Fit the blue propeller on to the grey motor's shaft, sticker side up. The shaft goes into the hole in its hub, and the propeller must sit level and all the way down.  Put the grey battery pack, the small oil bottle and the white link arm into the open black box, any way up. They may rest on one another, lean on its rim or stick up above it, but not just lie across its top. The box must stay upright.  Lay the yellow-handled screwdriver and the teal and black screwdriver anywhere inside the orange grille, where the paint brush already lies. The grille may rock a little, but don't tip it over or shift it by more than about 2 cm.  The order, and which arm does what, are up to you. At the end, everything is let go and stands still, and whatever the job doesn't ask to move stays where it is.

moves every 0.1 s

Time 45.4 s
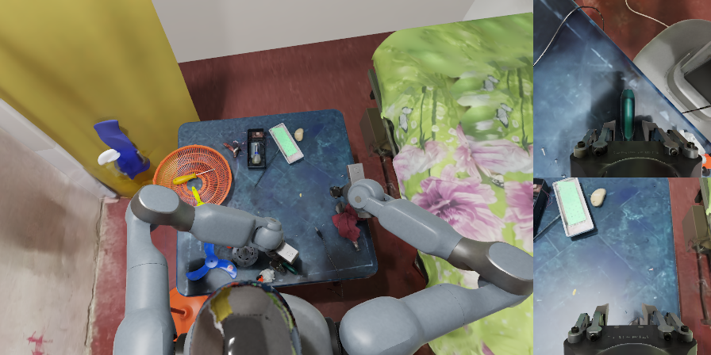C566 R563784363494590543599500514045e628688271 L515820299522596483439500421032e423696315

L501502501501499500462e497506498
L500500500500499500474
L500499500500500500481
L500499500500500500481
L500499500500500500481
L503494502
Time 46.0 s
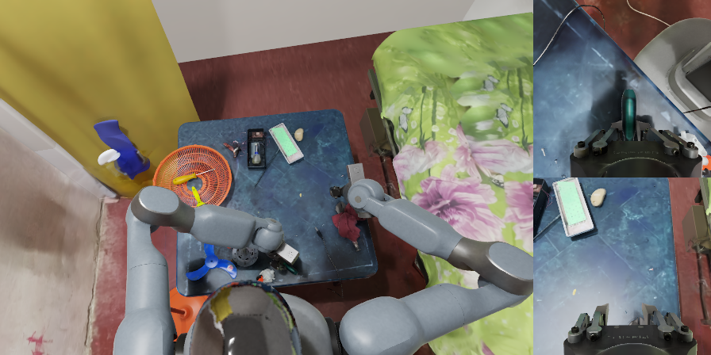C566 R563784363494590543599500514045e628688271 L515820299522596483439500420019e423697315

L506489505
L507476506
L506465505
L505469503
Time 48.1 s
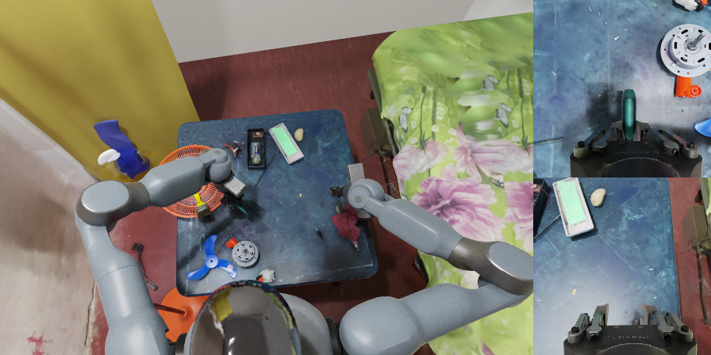C566 R563784363494590543599500514045e628688271 L467801354515598487434500425019e402680309

L450500559502499501490
L449500560503499502490
L453499556503499503490
L455500552502499503490
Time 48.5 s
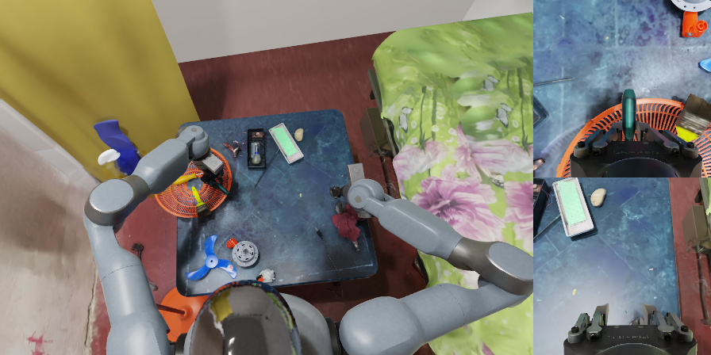C566 R563784363494590543599500514045e628688271 L448801375512599489433500426019e405684310

L465507539e517523505
L475514528e516526503
L488526513
L495534506
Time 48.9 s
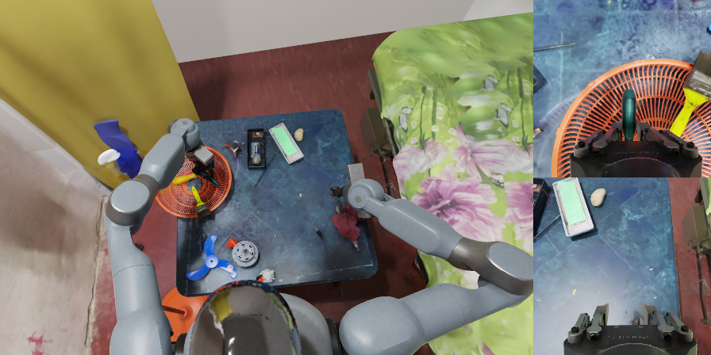C566 R563784363494590543599500514045e628688271 L440809384511599490434500425019e412693312

L498529502
L498520501
L498508503501500500515
L500503502501501500515
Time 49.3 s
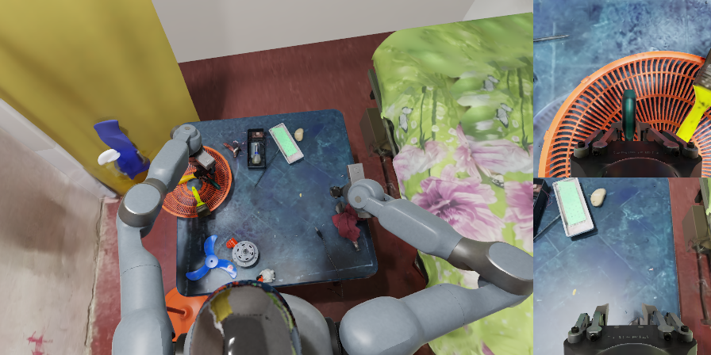C566 R563784363494590543599500514045e628688271 L439816384511599491434500425024e416699313

L501500501500501500512
hold
hold
hold
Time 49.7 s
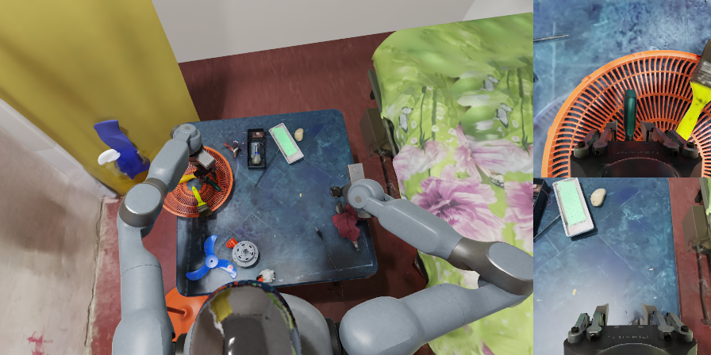C566 R563784363494590543599500514045e628688271 L439815384511599491434500425032e415698313

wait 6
L500489500
L499479500
L499466498501498500500
L501461494501496500500
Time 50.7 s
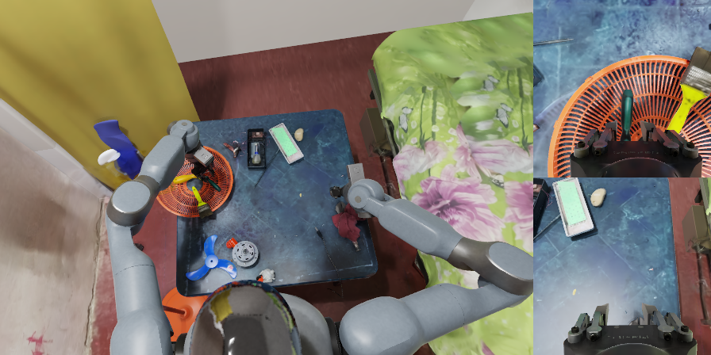C566 R563784363494590543599500514045e628688271 L438806384511599491436500423032e409693311

L505470481500489501500
L507483470500483501500
L507495455499478501511e455492476
L507499449499474502511e455499472
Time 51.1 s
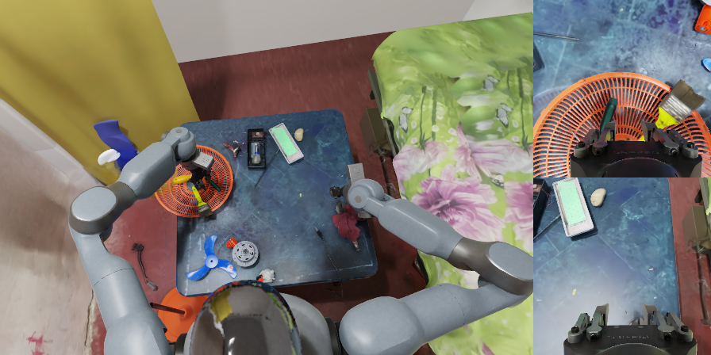C566 R563784363494590543599500514045e628688271 L438800372509599495463498407038e394685304

L510501445499473501514
L511502444499473501509
L509501445499473502511
L508501445499473502507
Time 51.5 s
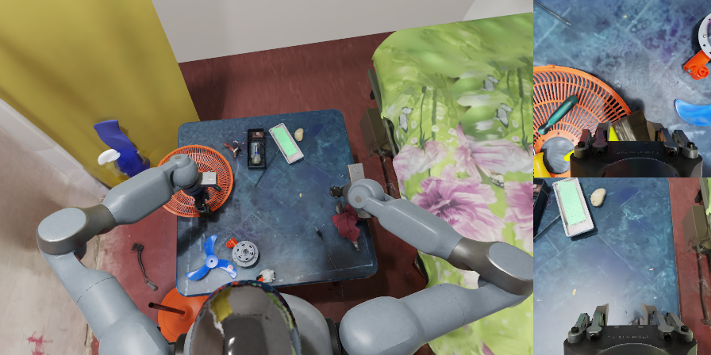C566 R563784363494590543599500514045e628688271 L441802351509600497505496400052e381684294

L508501446500473501510
L496500446500470505508e521420512
L492500440499465506506e522432508
L489501433499462508500e511455500
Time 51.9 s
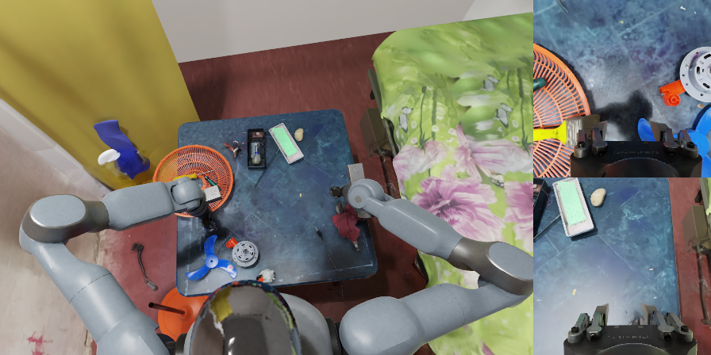C566 R563784363494590543599500514045e628688271 L445802335509600500540497408061e384665296

L488501429499461508500e496479491
L492501425497461507500e488495488
L496501431497467505500
L500500444498474503500
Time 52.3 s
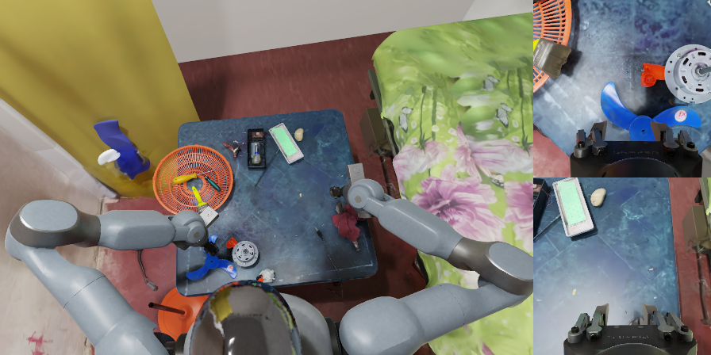C566 R563784363494590543599500514045e628688271 L443803311501600501579500439061e382662293

L503500463498485501500e502497501
L503500479499492501500e508492505
L500499493501497501500
L500499497
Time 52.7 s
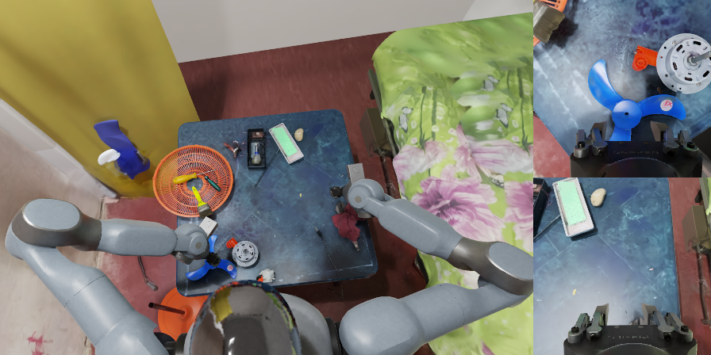C566 R563784363494590543599500514045e628688271 L444803303500600500586500449061e383661293

hold
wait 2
L499510501
L499522501
L498529499
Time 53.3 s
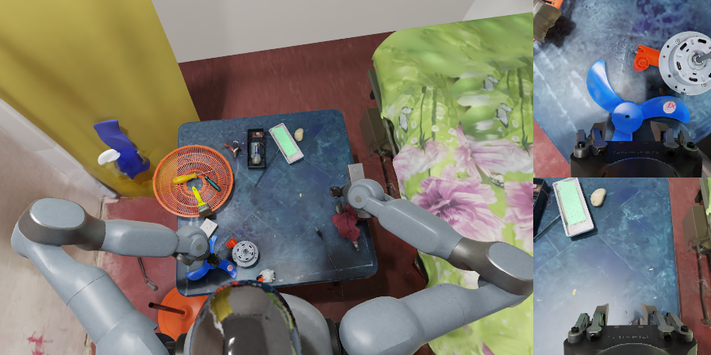C566 R563784363494590543599500514045e628688271 L444809303500600501586500449061e383665295

L498529500
L499522501
L499514501
L500507501500499500460
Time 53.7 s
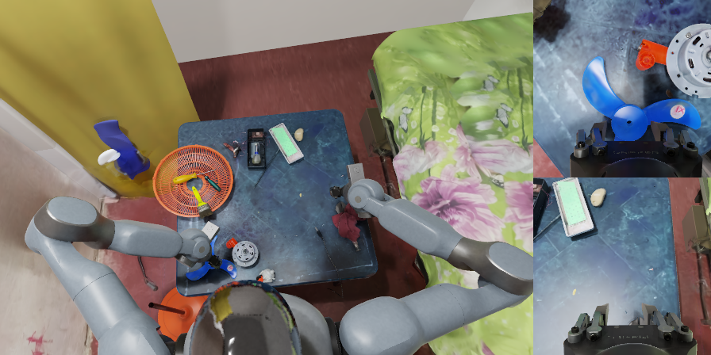C566 R563784363494590543599500514045e628688271 L443816304500600501586500449056e385670298

L500503500500499500460e505498504
L500501500499500500460e505497503
L500500500499500500460
L500500500500500500460
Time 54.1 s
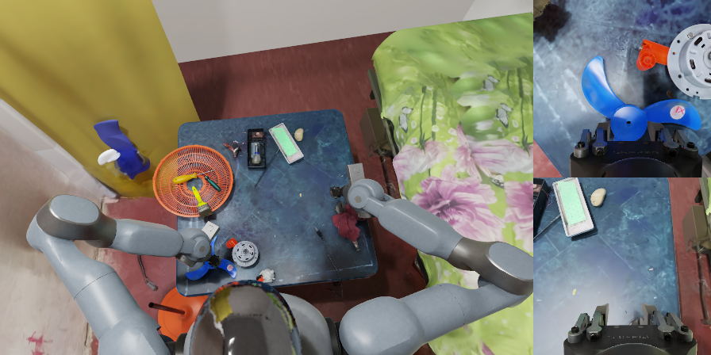C566 R563784363494590543599500514045e628688271 L443816304500600500586500450051e386670298

L500501500500500500460
L500491500
L500482499
L501461500
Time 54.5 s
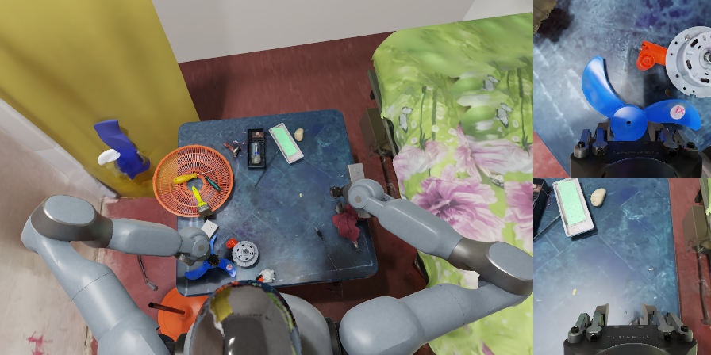C566 R563784363494590543599500514045e628688271 L443811303500600500586500450051e385666296

L501446500
L503445502
L503451500
L502466499
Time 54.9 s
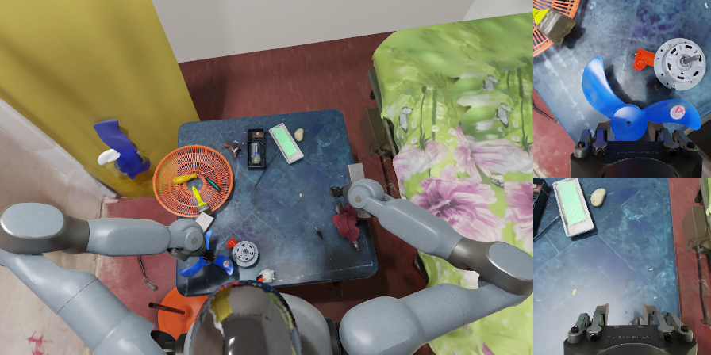C566 R563784363494590543599500514045e628688271 L443791304500600500586500450051e381652288

L501478501e507472493
L500490500e510480499
L500496501
hold
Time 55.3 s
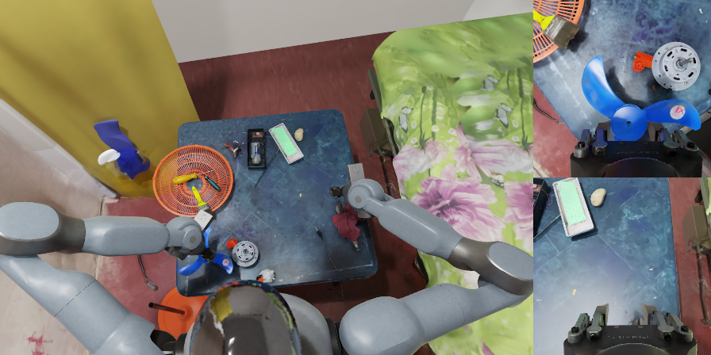C566 R563784363494590543599500514045e628688271 L443788304500600500586500450051e384646288

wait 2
L509499501
L517499504
L536499510499501501490e540495531
L550499514497500502490e556497540
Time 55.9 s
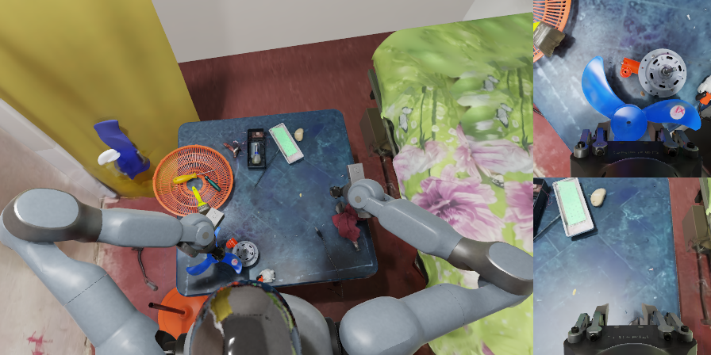C566 R563784363494590543599500514045e628688271 L454787305499600497586499450051e393645296

L556499519498501502490
L554500519499500502490
L543501515499500502490
L532502512e519519515
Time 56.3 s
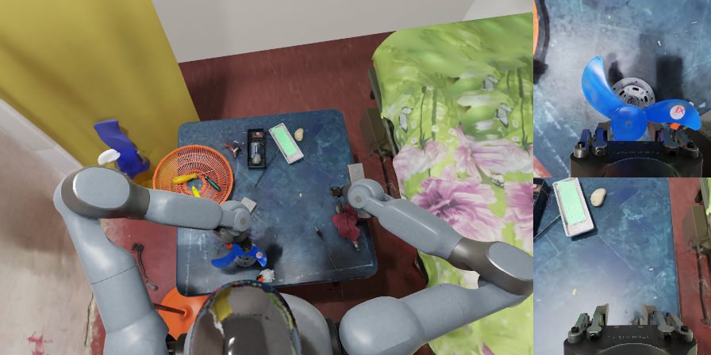C566 R563784363494590543599500514045e628688271 L473787311496600495586501449051e412647308

L517507508e502524510
L510511503
L502508502
L501502502e498506501
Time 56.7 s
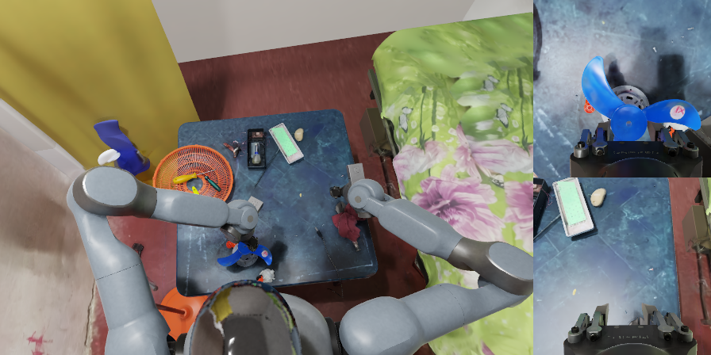C566 R563784363494590543599500514045e628688271 L477790312496600495586501450051e413653310

hold
hold
hold
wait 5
L499505500
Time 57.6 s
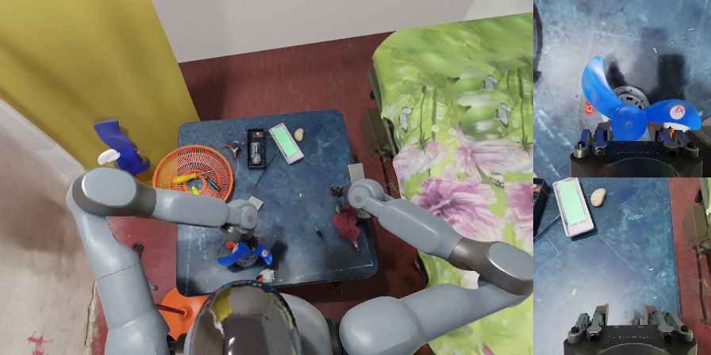C566 R563784363494590543599500514045e628688271 L477790312496600495586501449051e412654310

L498510500
L498513499
L499513499e493521503
L499514498e491524503
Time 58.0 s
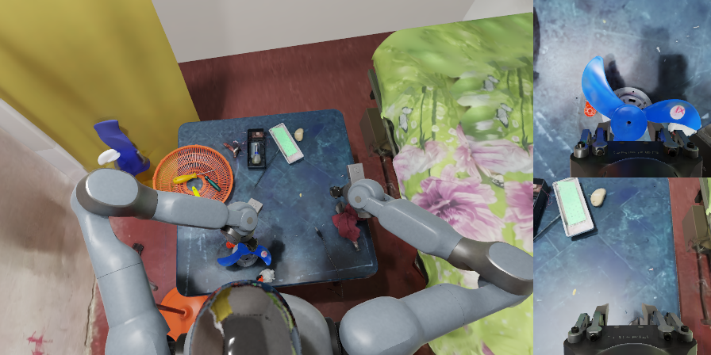C566 R563784363494590543599500514045e628688271 L476794312496600495586501449051e411659311

L500515497
L499516498
L499516499
L499513498e496518501
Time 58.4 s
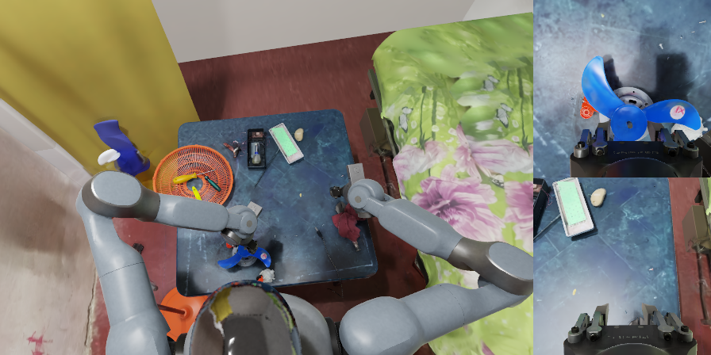C566 R563784363494590543599500514045e628688271 L476801312496600495586501449051e410666312

L500509499e495517500
L500505498
hold
hold
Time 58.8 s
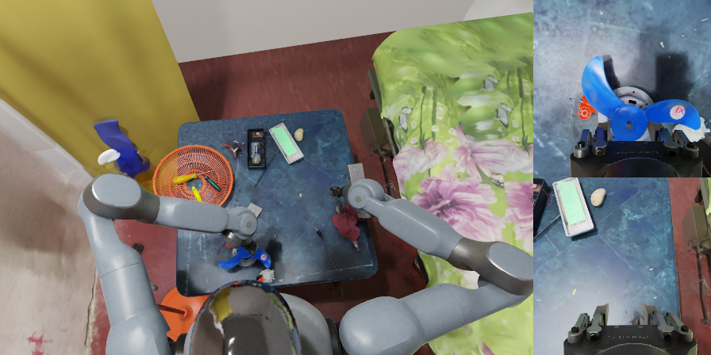C566 R563784363494590543599500514045e628688271 L476803311496600495586501449051e409669312

hold
L500501500
L500502500
L500502500500500500514
L500502500499500500513
L500502500499500500511
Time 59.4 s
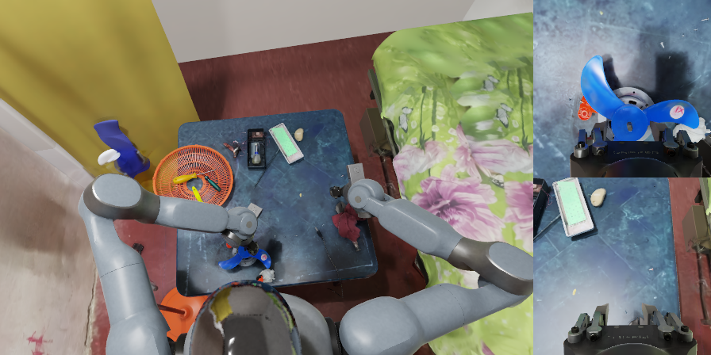C566 R563784363494590543599500514045e628688271 L476803311496600495586501449059e409670312

hold
hold
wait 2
L500491499
L500482499
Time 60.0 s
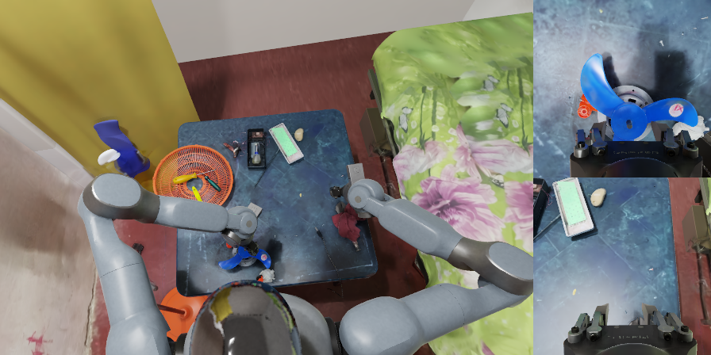C566 R563784363494590543599500514045e628688271 L476803311496600493586500450062e409669312

L499468501
L497460501e484478490
L487465500e477480485
L478474497
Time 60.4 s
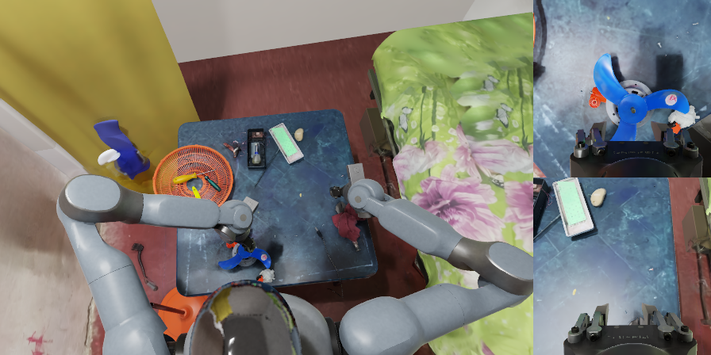C566 R563784363494590543599500514045e628688271 L472788311496600494586500450062e402660307

L468480495
L463482495
L471488495
L483492496e492482488
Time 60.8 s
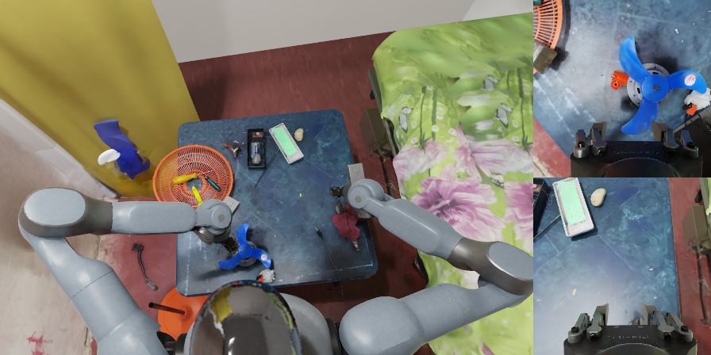C566 R563784363494590543599500514045e628688271 L460783309496600494586500450062e391655298

L493496497e502485496
L497498501
hold
hold
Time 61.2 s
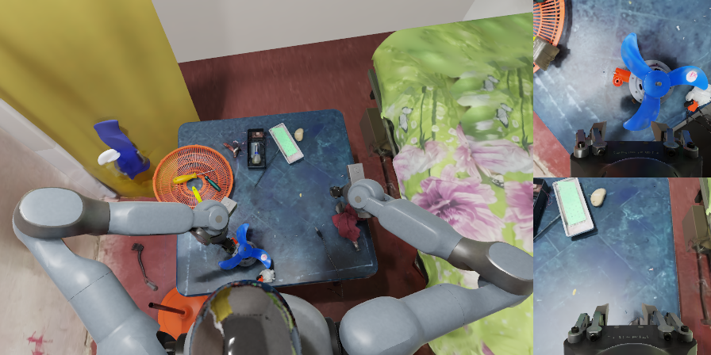C566 R563784363494590543599500514045e628688271 L458782308496600494586500450062e391651297

hold
hold
hold
hold
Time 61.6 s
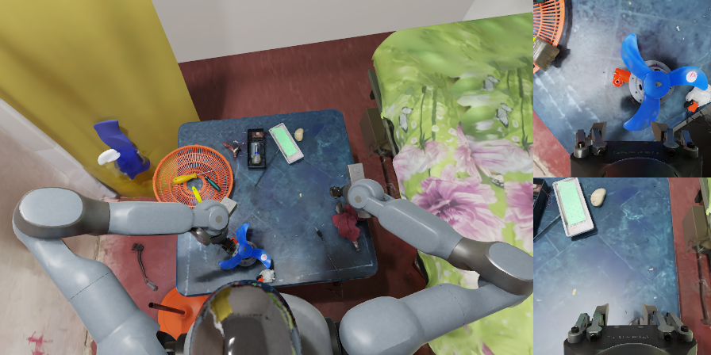C566 R563784363494590543599500514045e628688271 L458782308496600494586500449062e391651297

hold
hold
hold
hold
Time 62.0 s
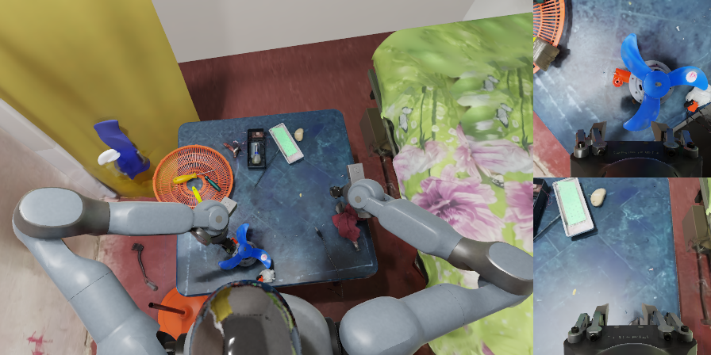C566 R563784363494590543599500514045e628688271 L458782308496600494586500449062e391651297

hold
hold
hold
hold
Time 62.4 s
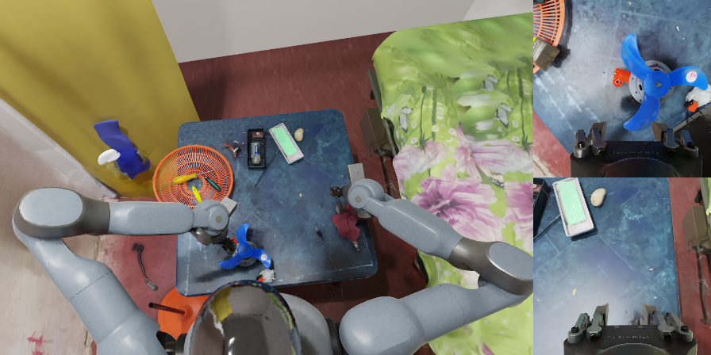C566 R563784363494590543599500514045e628688271 L458782308496600494586500449062e391651297

done
